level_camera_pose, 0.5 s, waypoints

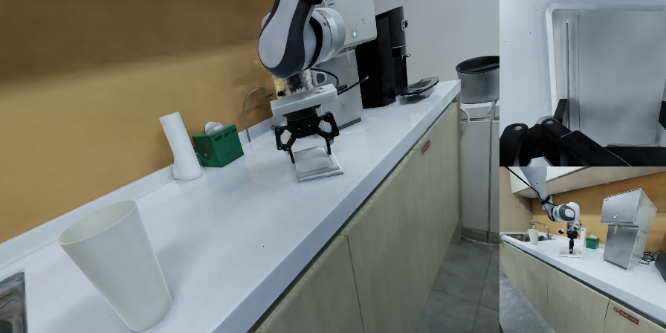R 98 234 630, 3 100 0, -99 3 14, 83. Camera 254, -9 32 94, 96 27 0
R525559408503600500401503514083

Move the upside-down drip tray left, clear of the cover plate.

R524559407500600500401500512083
